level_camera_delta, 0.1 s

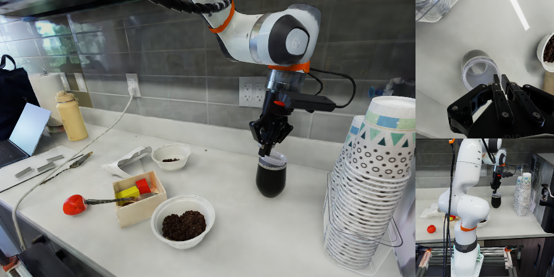R 146 274 500, -20 98 -7, -91 -21 -36, 8. Camera 425, -2 41 91, 100 4 0

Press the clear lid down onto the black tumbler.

R496485496498500501492
